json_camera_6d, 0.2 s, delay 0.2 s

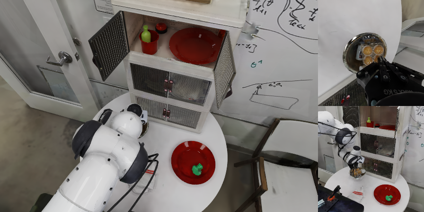R -189 84 1243, -23 20 95, -68 -74 -1, 3. Camera 1224, 0 -54 -84
{"arm": {"position": [-0.189, 0.084, 1.243], "rotation": [-0.701, 0.647, -0.300, -0.677, -0.736, -0.007], "gripper": 0.003}}

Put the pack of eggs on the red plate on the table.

{"arm": {"position": [-0.181, 0.091, 1.262], "rotation": [-0.664, 0.707, -0.244, -0.740, -0.668, 0.077], "gripper": 0.063}}
